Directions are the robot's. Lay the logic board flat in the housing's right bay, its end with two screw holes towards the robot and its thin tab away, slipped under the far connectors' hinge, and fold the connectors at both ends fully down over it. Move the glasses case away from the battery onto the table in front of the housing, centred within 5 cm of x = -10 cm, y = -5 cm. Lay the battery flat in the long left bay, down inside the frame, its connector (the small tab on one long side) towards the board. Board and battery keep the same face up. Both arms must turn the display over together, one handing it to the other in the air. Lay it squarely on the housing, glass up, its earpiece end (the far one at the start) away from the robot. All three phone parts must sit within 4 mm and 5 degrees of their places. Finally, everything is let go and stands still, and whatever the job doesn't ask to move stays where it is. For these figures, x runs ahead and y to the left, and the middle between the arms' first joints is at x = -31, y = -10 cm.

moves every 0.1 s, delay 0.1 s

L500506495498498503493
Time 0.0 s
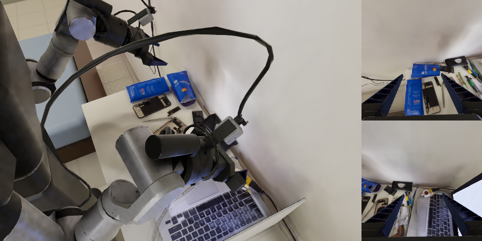C555 R535636321565560546556503417104e445630267 L487637419577559525530501405103e387631382

L500511489496496507493
L502522476493494513477e520497509
L502530468490491518480e529495511
L502534464490491520469
L503535462489491520478
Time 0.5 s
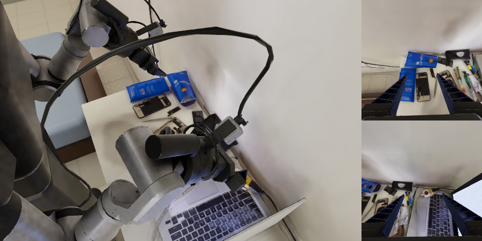C555 R535636321565560546556503417104e445630267 L486648409557578526543498410074e396630383

Re500500500 L503521477493495512470e522494506
L503521480494495511480e520494499
L499516489497496509489
L501505491498500503500
Le499500507
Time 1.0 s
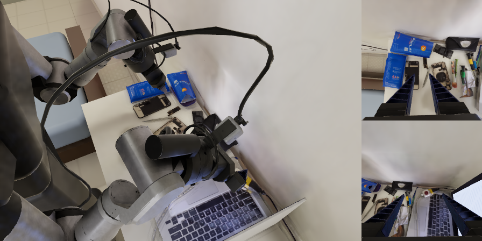C555 R535636321565560546556503417104e445630267 L487659398538590521551498414039e409628378

Le498500510
Le498499510
L500508498499499502500
L501514497498498503500
L503528493497497505494e501498510
L505539490496497507494e502498512
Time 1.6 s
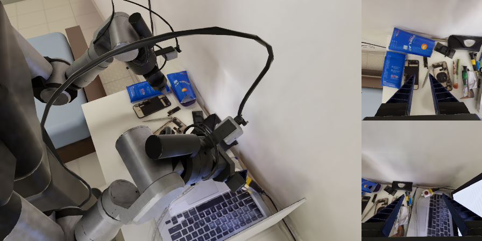C555 R535636321565560546556503417104e445630267 L487663397534592520554498416038e410627377

L503543493497497508493
L503541492497497507500
L501529493498498506500
L501518496499498504500e505495515
L502507498e502496517
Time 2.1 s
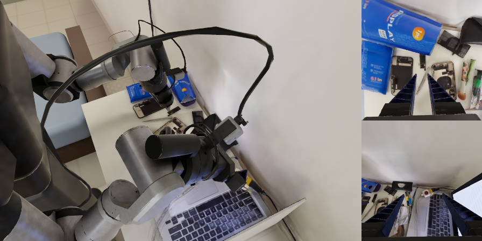C555 R535636321565560546556503417104e445630267 L488682393522596516559499419030e412626379

L500502503
hold
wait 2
L503502503499501502500
L506505505497501504500
L511510510495500506500
